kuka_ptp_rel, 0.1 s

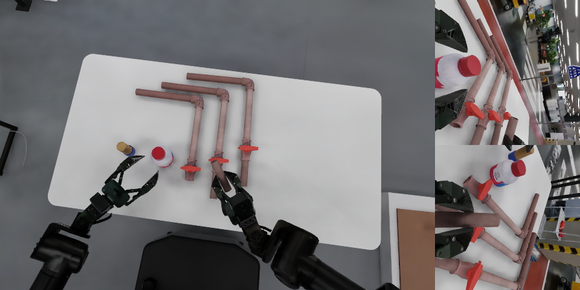R joints -37 -55 69 -125 -66 23 -33, 437 -45 111, 67 47 -57, 57 -82 0, 25. L joints 22 33 -2 -113 12 3 -22, 445 186 116, 78 -55 -28, -61 -77 -18, 64. Camera 358 -42 964, 20 3 -98, 14 -99 0

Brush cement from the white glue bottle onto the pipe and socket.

R: GRIP(0.0)
L: PTP_REL {A1 -1.59, A2 1.86, A3 -0.75, A4 0.26, A5 -1.43, A6 -0.08, A7 -1.57}
L: GRIP(64.3)
